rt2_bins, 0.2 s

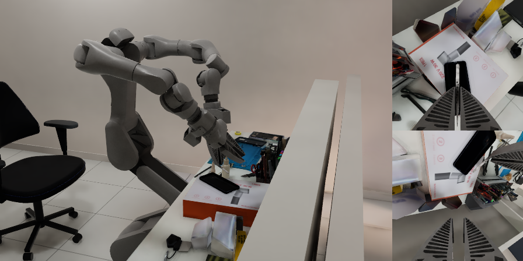R 643 -338 259, 55 45 -71, -22 89 40, 23. L 521 -200 163, 22 -26 -94, -63 -78 7, 8. Camera 964 -1665 852, -32 88 -34, 94 34 0

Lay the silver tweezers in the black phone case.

0 128 128 128 128 128 128 203 129 116 120 130 120 142 248
